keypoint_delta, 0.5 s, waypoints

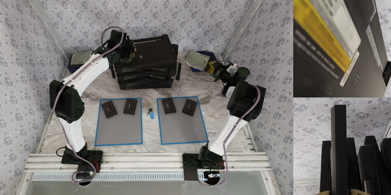R 360 684 610, -60 2 80, -5 100 -6, 11. L -79 603 638, 36 60 72, 27 -80 53, 13. Camera 853, -1 87 50, 100 1 0

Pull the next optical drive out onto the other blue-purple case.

R472491510587509541589488544 L497490495492528484493517484
